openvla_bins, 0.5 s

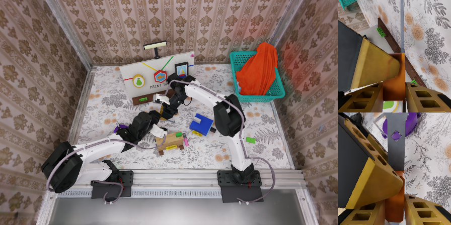R -36 18 942, -62 66 43, -9 -60 80, 18. L -64 17 933, 39 -42 82, -42 71 57, 22. Camera 949, -3 -49 -87

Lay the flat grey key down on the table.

128 128 128 127 126 129 27 122 134 119 128 127 128 100
